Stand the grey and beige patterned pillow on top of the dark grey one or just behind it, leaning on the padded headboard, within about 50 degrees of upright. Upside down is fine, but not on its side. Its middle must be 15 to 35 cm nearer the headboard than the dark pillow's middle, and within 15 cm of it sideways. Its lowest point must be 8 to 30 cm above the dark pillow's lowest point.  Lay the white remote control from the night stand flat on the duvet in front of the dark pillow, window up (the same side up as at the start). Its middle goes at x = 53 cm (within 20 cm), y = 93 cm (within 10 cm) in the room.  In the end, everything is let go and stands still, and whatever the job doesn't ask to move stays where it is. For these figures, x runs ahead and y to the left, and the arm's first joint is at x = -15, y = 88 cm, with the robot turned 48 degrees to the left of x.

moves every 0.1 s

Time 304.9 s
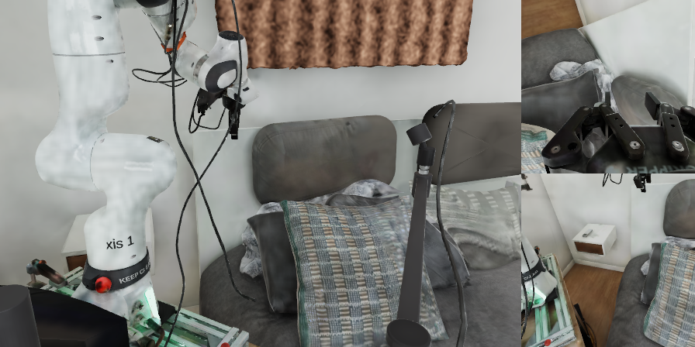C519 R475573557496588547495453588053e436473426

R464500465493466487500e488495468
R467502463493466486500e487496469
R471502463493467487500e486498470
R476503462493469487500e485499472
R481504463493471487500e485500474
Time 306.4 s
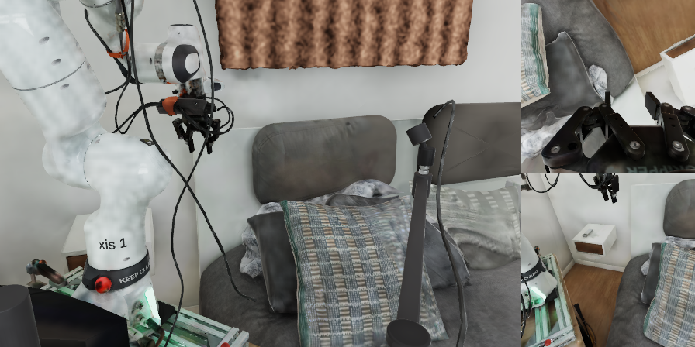C519 R455578516506599515404502526053e421473398

hold
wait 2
R506507499493495498535
R511513497485490496535
R518520498478486493531
R521522498474483492522
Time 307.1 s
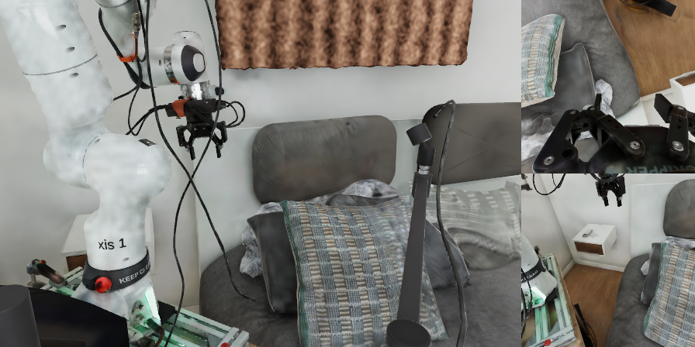C519 R460585514514599493401514507081e425472411

R522524496472482492512
R522523498472482492500
R522523498473482492500
R521524497473481493500
R521524497473481494500
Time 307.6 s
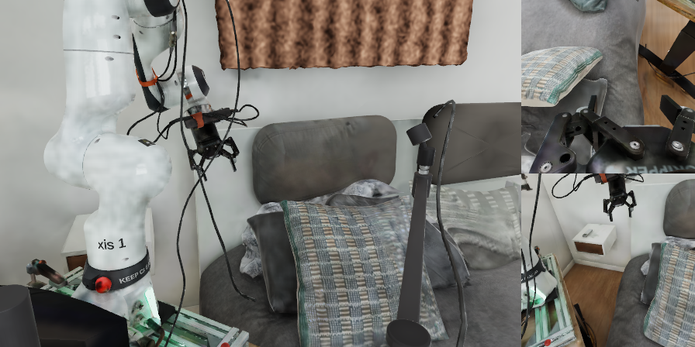C519 R472599511538581454410521462089e436478442

R521524497472481493500
R520524498472481493500
R519525499473481493500
R520523499474480493500
R520523498474480493500
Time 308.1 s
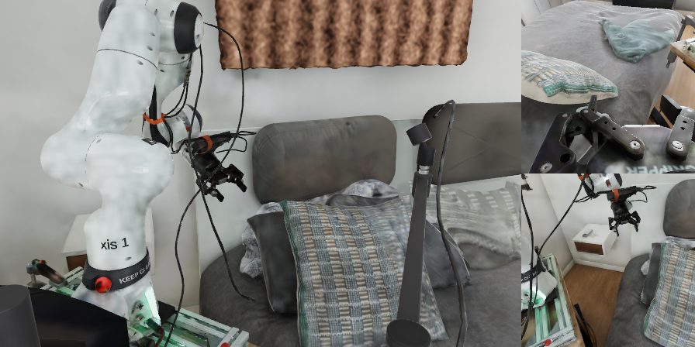C519 R482612509568545442433503425089e441493467

R519523498474479493500
R519524500474479493500
R519523500475478493500
R519522500475478493500
R519521500476477493500
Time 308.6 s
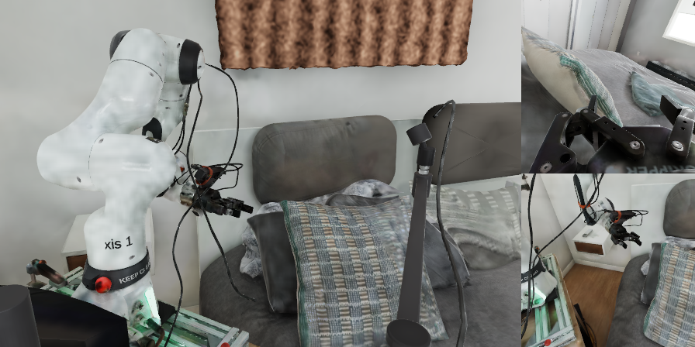C519 R491623508590512459463473411089e439509482

R519520501478475492500
R519519502479474492500
R519518502480473492500
R519516504482472493500
R518514505483471493500
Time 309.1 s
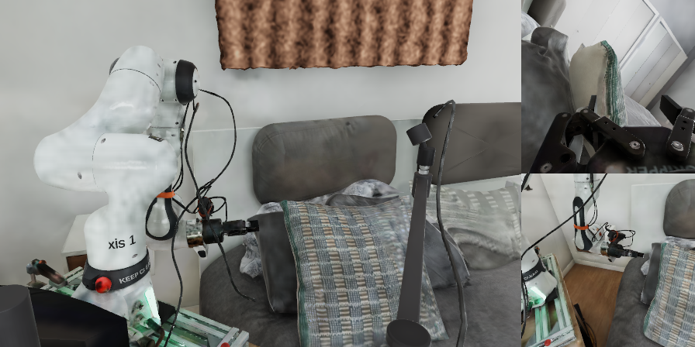C519 R502634510599489512503439421089e433523489

R518510507486471494500
R517507508490471495500
R510502505495483497500
R503500501499495499500
R497499504
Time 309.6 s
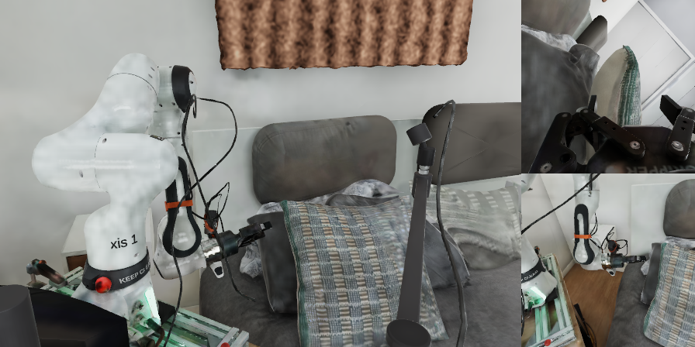C519 R507637512589486544522430432089e431528491

hold
R501499498
hold
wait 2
R514497506
R527495512
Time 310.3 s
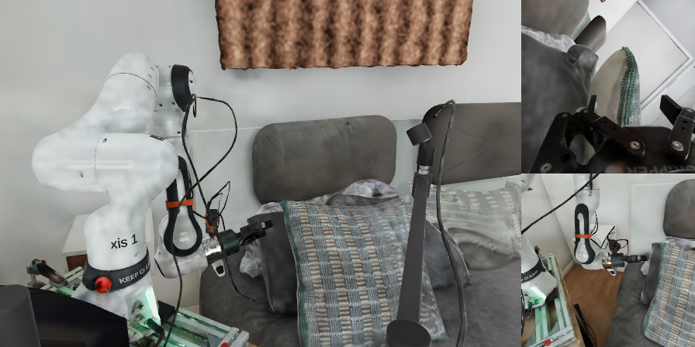C519 R508636512589485543521430432089e431528491

R525497512
R523499511
R522497512
R519498510
R516499507
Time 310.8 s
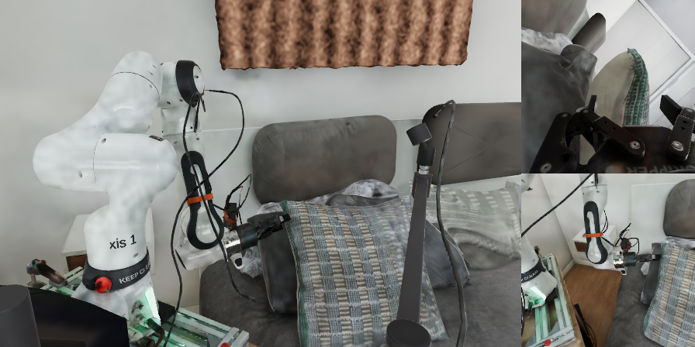C519 R522634519589486543521430432089e437527490

R513499507
R511499507
R511500506
R509499506
R512499506
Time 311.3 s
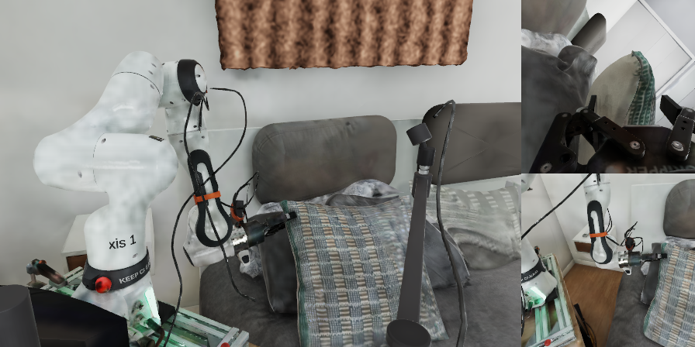C519 R527633522589486543521430432089e439526490

R508500504
R505500503
R504500504
R507500504
R508500504
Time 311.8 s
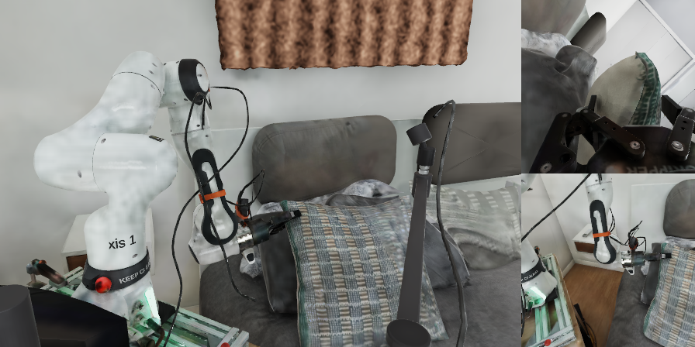C519 R531633523589486543522430432089e440526490

R507500504
R506500503
R503501501
hold
hold
hold
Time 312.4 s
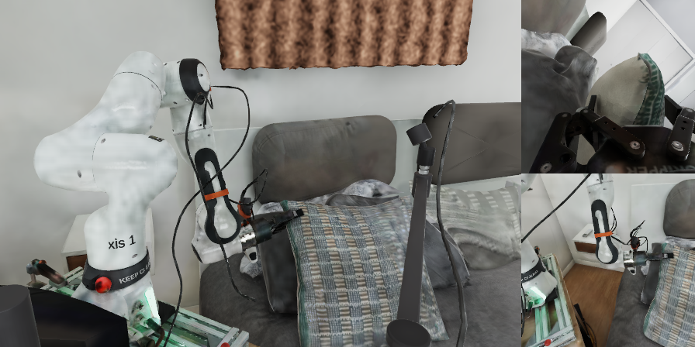C519 R532632524589486543522430432089e441526490

R501501500499500500460
R501501501499500500460
R501500500500500500460
R500499501501500500460
R500499501500500500460
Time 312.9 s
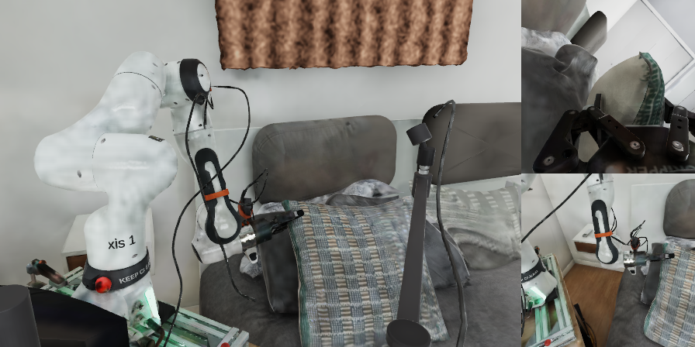C519 R532633524589486543522429433077e441526490

R500499501500500500460
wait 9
R500497496501500500490
R500495492502500500490
R500492488504500500490
R501491486504499500490
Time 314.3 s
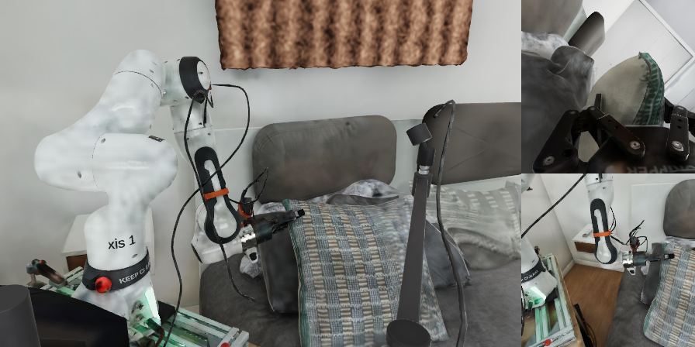C519 R533631522589486543522432431077e441525489

R502487481506500500490
R503483476507500501490
R504479470510501501490
R506476466512501501490
R510475464513502502490
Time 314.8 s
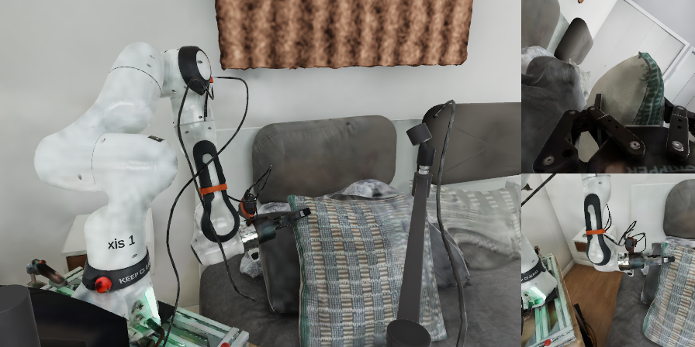C519 R535622509590481540524444421077e442519486

R512474464514503503490
R514474467514505504490
R515475470513505504490
R518476474512506504490
R520475476512507505490
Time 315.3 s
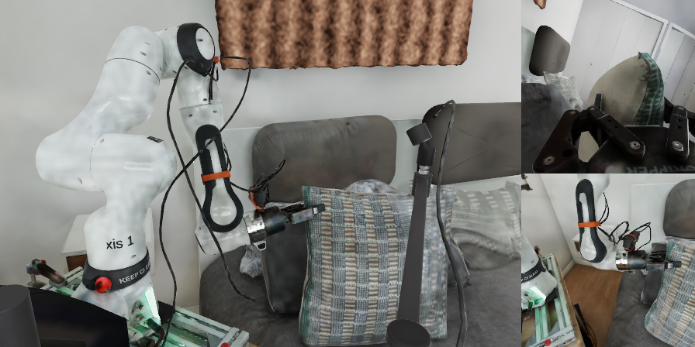C519 R544608492594480526519469407076e447506477

R522474480512508506490
R523474482511508507490
R526474487510508507490
R528474490509509507490
R531474496508510508490
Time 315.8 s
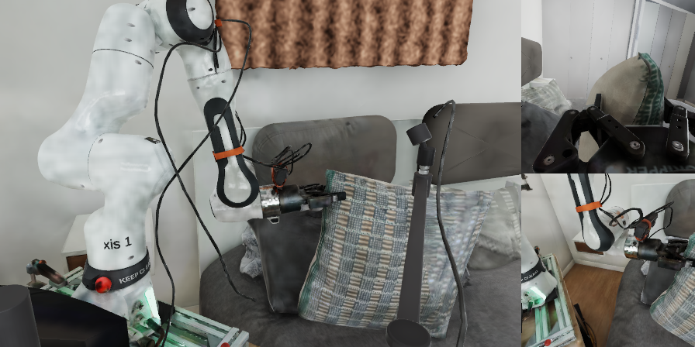C519 R558594485599490507506489401076e450490460

R532474499507510508490
R534474502506510509490
R535475503505511509490
R539475504504511510490
R540476505503510511490
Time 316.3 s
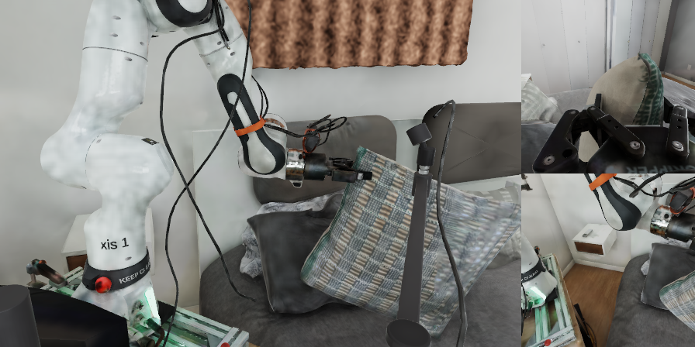C519 R574582486599505490490498401076e452483449

R537480503503508510490
R533483502503507509490
R528487502502506507490
R531488501502505508490
R533488498503504509490
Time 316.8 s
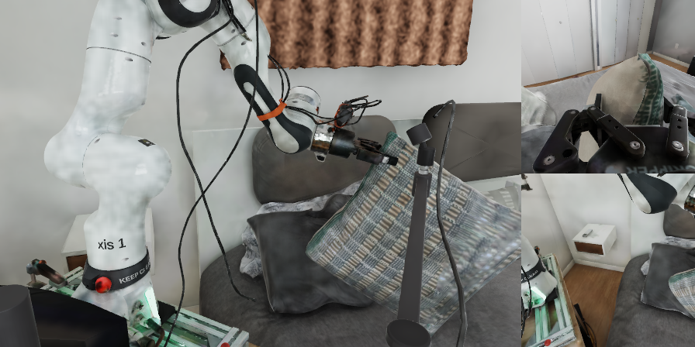C519 R591573487595522479478499402076e456484447

R533488496503503510490
R532489495503501509490
R532489495503501509490
R527491495502500507490
R526488496502500507490
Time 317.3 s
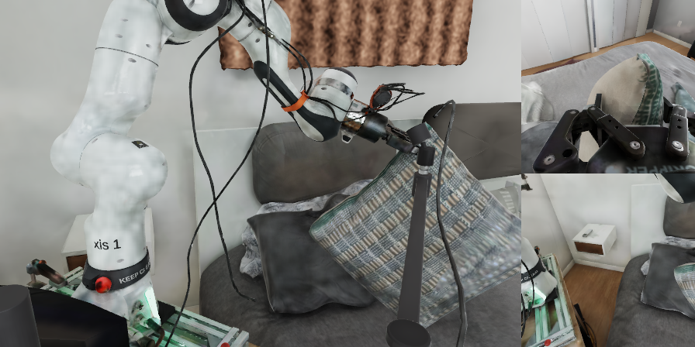C519 R608567483589540478476499403076e463486445

R526486497503500508490
R527482498502500506490
R523482499
R513484505
R510480509
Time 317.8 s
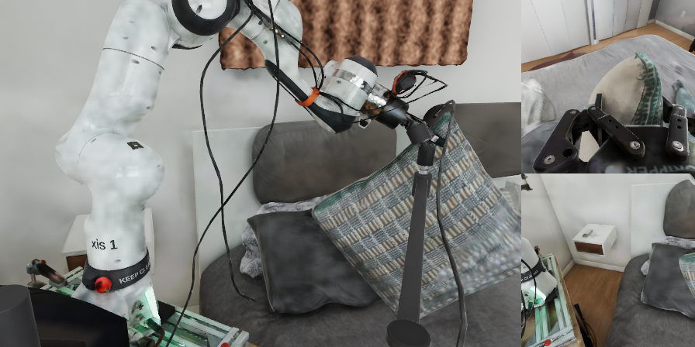C519 R617559482586546478476499403075e467488445

R507471513
R504468516501498500490
R498464523501495500490
R496461526501494499490
R493459530501493499490
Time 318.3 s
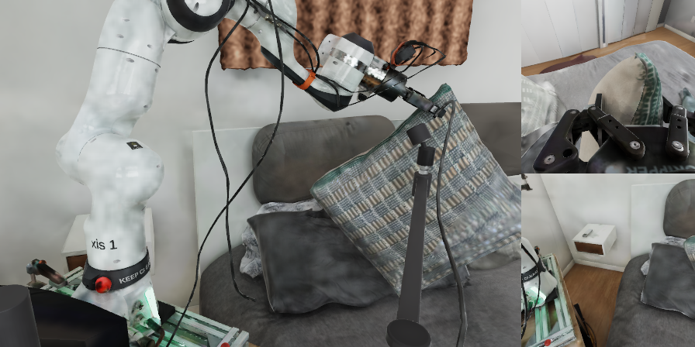C519 R616542493588545485483500401075e465486443

R492459534501492499490
R490461536501491499490
R491462536500491498490
R491463537500491498490
R490463539501491498490
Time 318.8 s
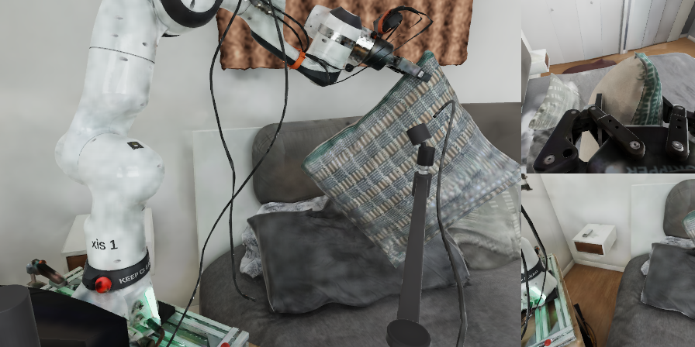C519 R611524509590543498498500400075e461483441

R489465541501491499490
R489466541501492499490
R490468542501493499490
R491469544501493498490
R493475539500494499490
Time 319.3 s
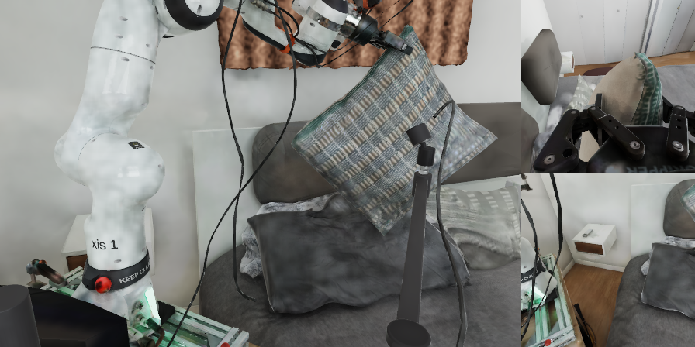C519 R603508531590541513514501401075e460484443

R494479534500495499490
R494482530500496499490
R494483532501496499490
R494484534501496499490
R494484534501496499490
